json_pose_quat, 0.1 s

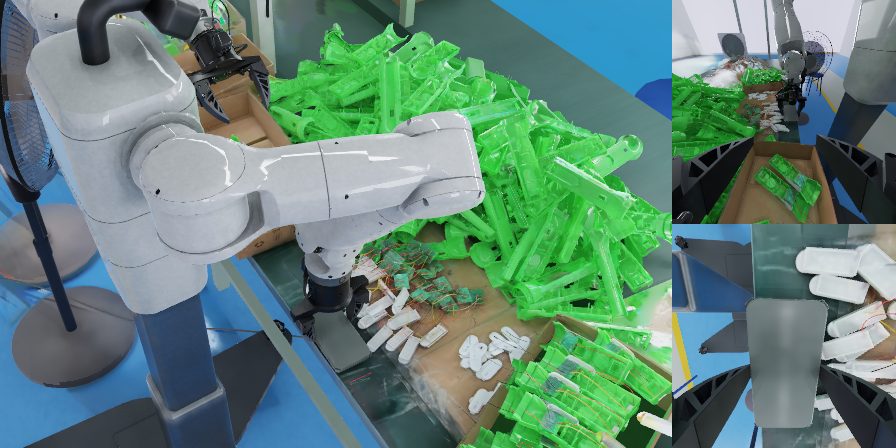R 230 -127 26, 1 0 -100, 100 0 1, 74. L 269 244 261, -1 -90 -43, -100 0 0, 88. Camera -205 -829 1141, 37 59 -71, 85 -53 0
{"right": {"position": [0.230, -0.127, 0.026], "rotation": [0.003, 0.708, 0.707, 0.001], "gripper": 0.074}, "left": {"position": [0.269, 0.244, 0.261], "rotation": [0.380, 0.597, -0.598, 0.376], "gripper": 0.088}}

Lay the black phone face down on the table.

{"right": {"position": [0.230, -0.128, 0.021], "rotation": [0.004, 0.708, 0.707, 0.001], "gripper": 0.033}, "left": {"gripper": 0.090}}
